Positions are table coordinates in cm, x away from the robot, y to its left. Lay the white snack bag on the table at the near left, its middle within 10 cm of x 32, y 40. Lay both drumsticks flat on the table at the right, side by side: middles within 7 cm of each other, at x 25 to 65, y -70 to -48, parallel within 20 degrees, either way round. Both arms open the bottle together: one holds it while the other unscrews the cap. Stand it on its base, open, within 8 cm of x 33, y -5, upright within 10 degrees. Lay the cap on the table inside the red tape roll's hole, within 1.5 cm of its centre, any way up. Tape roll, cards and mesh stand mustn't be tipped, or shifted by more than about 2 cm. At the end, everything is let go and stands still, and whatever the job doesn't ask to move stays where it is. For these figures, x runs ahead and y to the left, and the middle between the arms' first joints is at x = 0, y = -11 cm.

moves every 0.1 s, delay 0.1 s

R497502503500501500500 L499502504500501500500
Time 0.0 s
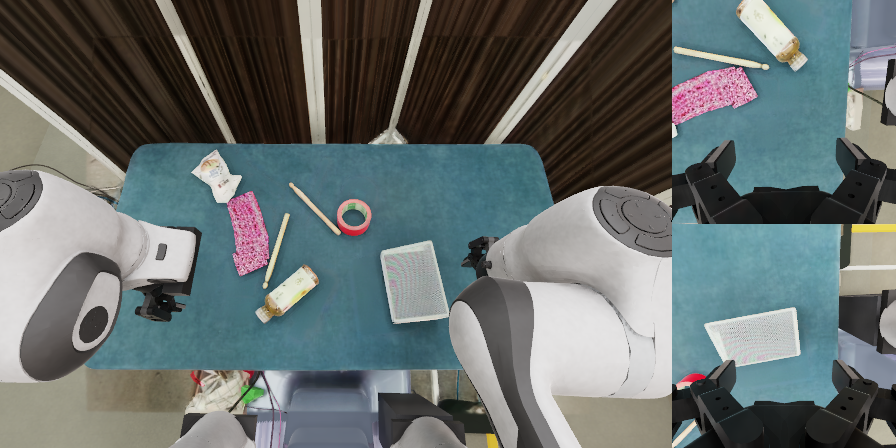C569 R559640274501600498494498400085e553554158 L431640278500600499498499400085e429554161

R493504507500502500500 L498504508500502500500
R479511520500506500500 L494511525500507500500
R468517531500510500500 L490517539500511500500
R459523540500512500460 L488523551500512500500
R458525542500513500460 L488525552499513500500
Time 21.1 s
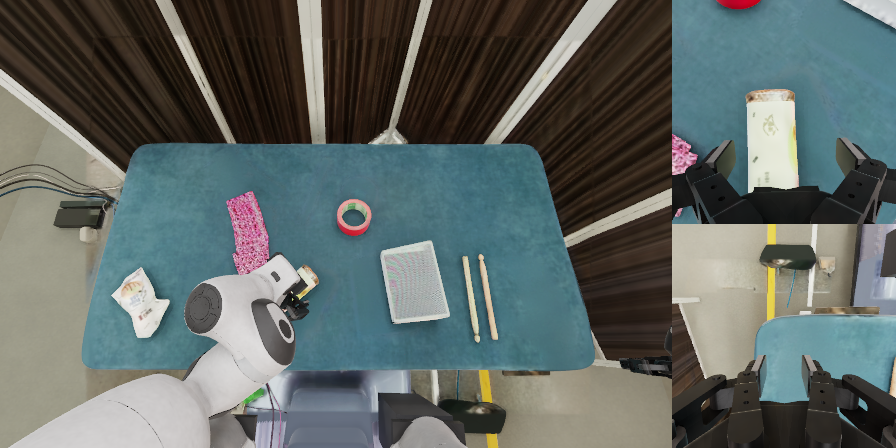C569 R659677241500600500400500500033e571549197 L469693283527593524566500425085e439548206

L498523502
L499512503
hold
hold
hold
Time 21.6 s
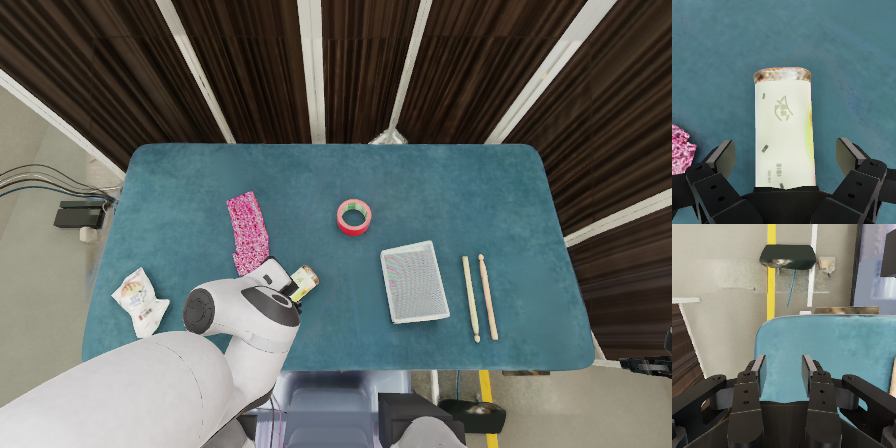C569 R659677241500600500400500500033e571549197 L469699283527593523566500425085e442551215

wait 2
L502505501500499500500
L503510503
L505520506
L505525508
L505523508
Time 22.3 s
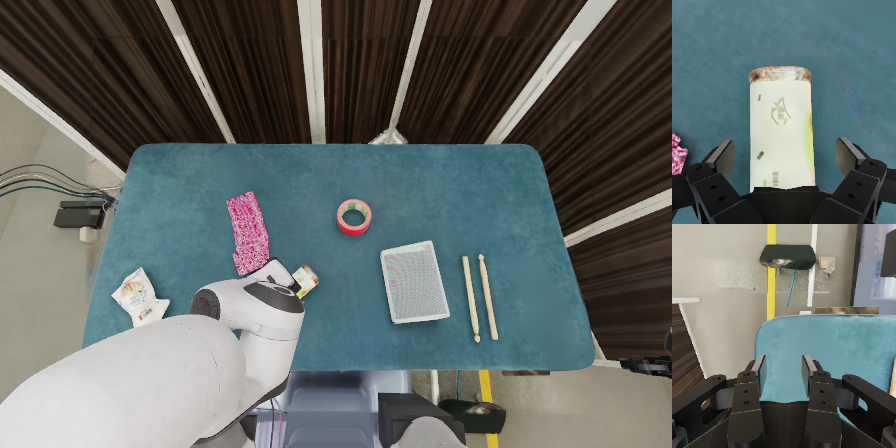C569 R659677241500600500400500500033e571549197 L470704284527593523566500425085e444553220

L505518507
L503510504
L501507502
L500503502500500500460
L500502501500500500460
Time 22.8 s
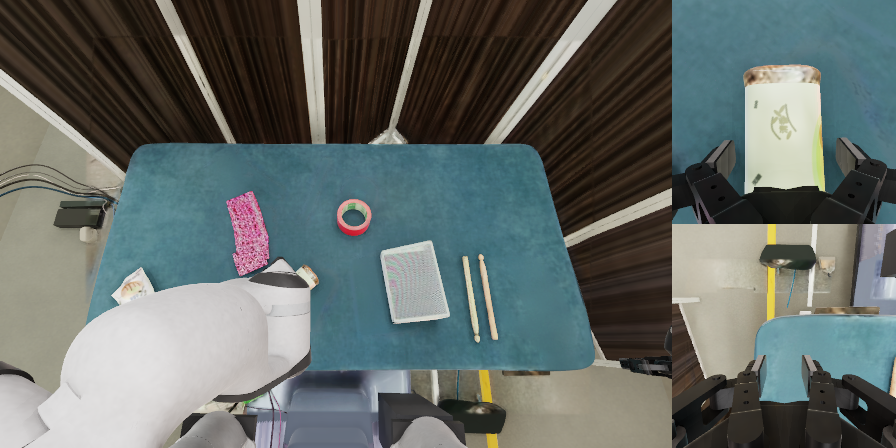C569 R659677241500600500400500500033e571549197 L472710286527593524566500425083e449557229

L500502501500500500460
L500502501500500500460
L500502500500499500460
L500502500500500500460
L500502500500500500460
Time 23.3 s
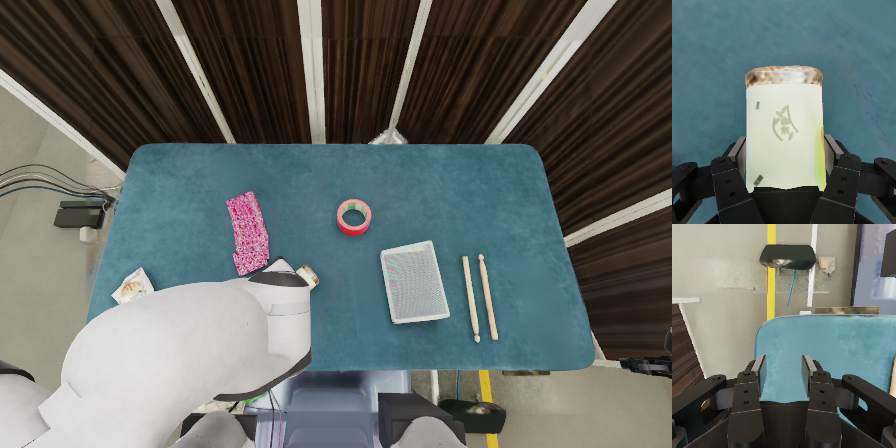C569 R659677241500600500400500500033e571549197 L472710286527593524567500425060e449557229

L500502500499500500460
L500502500
L500502500
L500502500
L500502500
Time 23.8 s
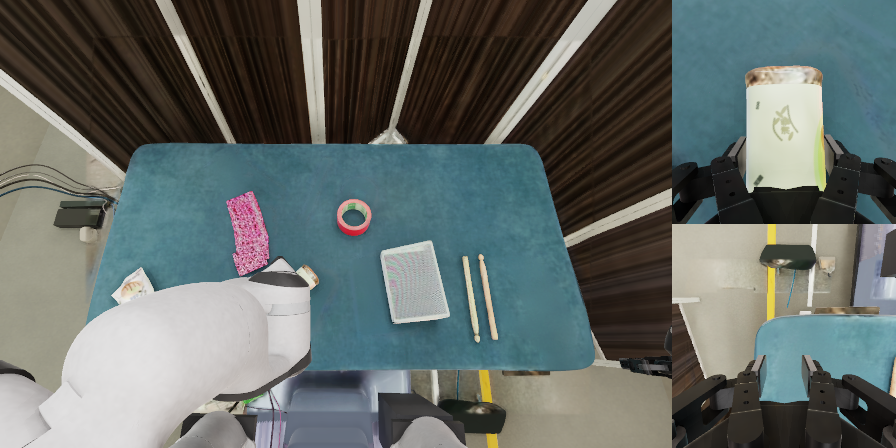C569 R659677241500600500400500500033e571549197 L472710286527593524567500425060e449557228

L500497500
L500492500
L499484498498497502490
L500477499498494504490
L501467499495490507490
R495499501500498500500 L502476498489482509490
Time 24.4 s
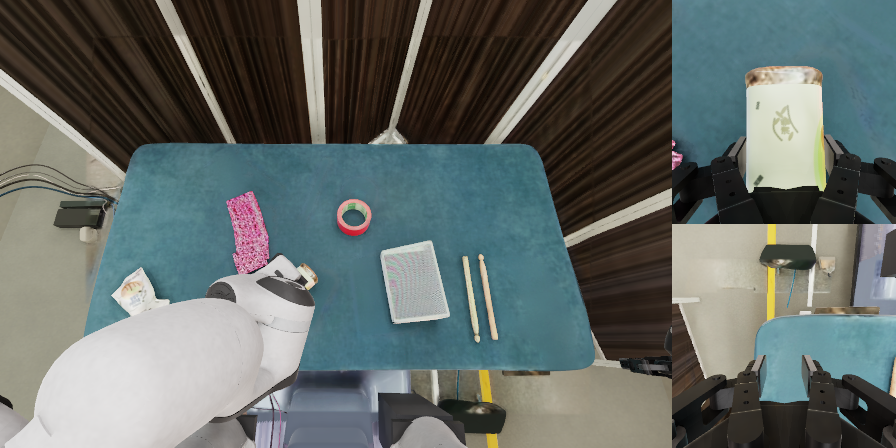C569 R659677241500600500400500500033e570549196 L472705286523595522570500429060e447554224

R490498502 L500482496484474513490e473486469
R469493506500493500500 L504483492478466515490e475488474
R453489509500489500500 L509483485472458518490e479490479
R438486513500487500500 L504486476466452522490e485493486
R436485512500486500500 L495487474461447526490e491497495
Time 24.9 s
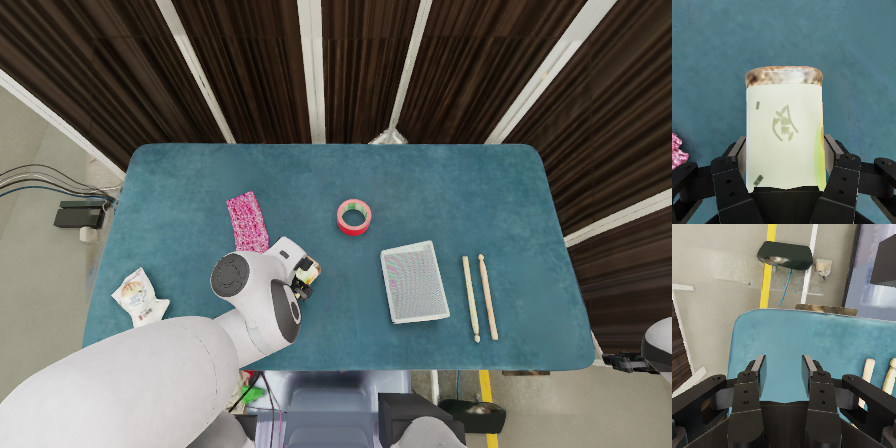C569 R642673245500600500401500485033e561548185 L477700289521597511581489442060e444552219

R435487512500486500500 L486486476457443529490e496501504
R435487512500486500500 L479485479455442530490
R435488512500486500527 L475484483454443529490e504508521
R435488513500486501527 L475484488455446525490e506512529
R434489514500486501524 L482484493458452516490e507514533
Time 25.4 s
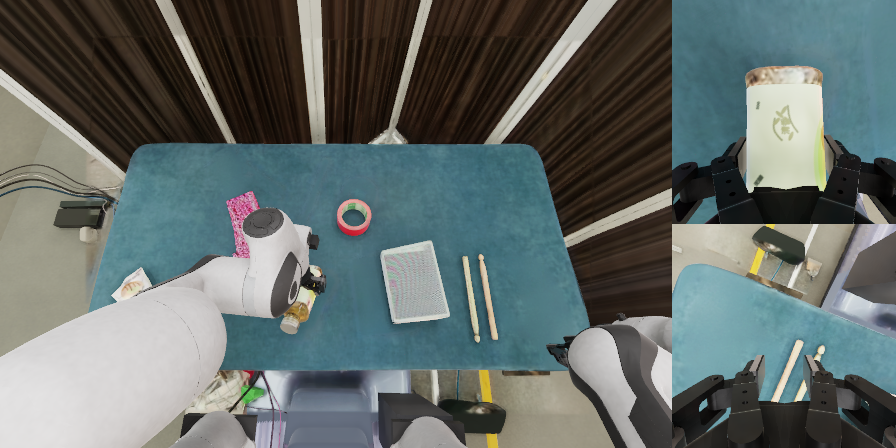C569 R612667251501600500408501461039e548552166 L478699282511596476599487491060e443553222

R433490514500486501516 L493486497466462505490e504515532
R433491514500486500508 L503493500478473494490
R433492513500486501500 L508499497484476492490
R433493513500486501500 L507497495483476489490
R433493514500486501500 L505496501484476488490
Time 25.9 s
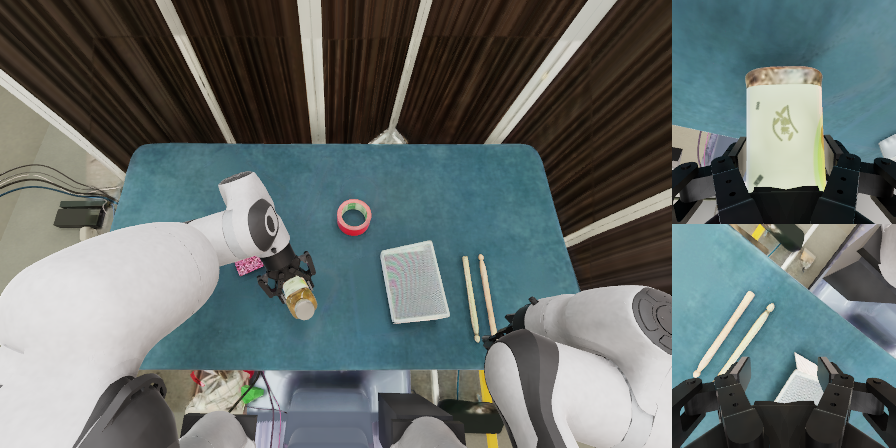C569 R578662258501600501422501438059e546559150 L476695279535574443585501553060e444559235

R432494514499485501500 L505496500486476486490
R432494514499485501500 L507496498487476486490
R433495515499486501500 L506497499489478486490
R433496515500486501500 L504498499491481486490
R432498515500486501500 L504504500494484488490
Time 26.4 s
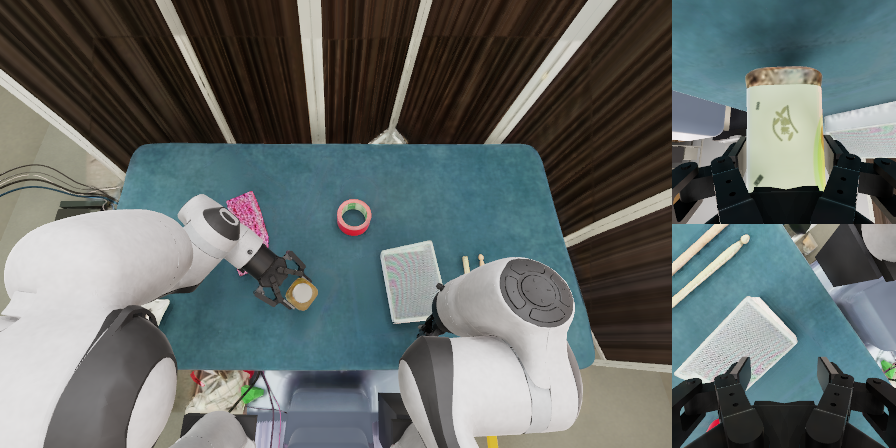C569 R544659265501600501442501419059e554557152 L478695279573548451556501583060e439564244

R432499515499486501500 L504509500495487490490
R432500515499485500500 L503512500497493494490
R433500515499485501500 L503512501499498497490
R433501515499487501500 L502505503
R433501514499488501500 L502500502
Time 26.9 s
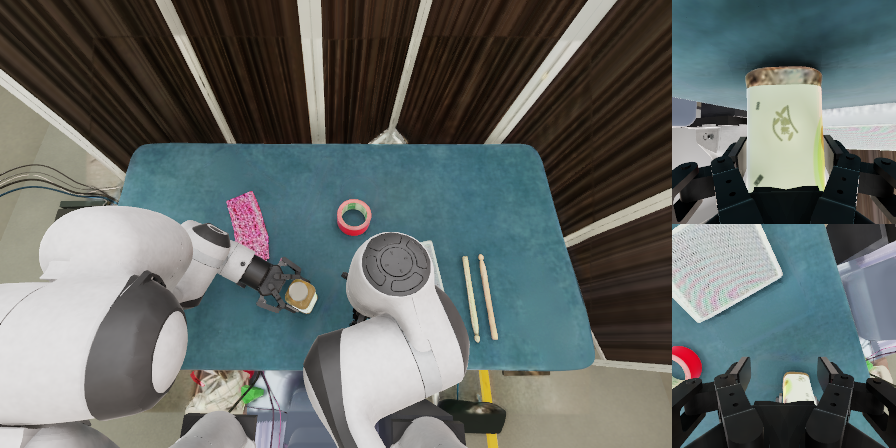C569 R510659272500600501466501406059e553550171 L479701278584536460543500590060e437570251

R435503515499492500500
R438503514500496500500
R453508511
R465512508
R485512504
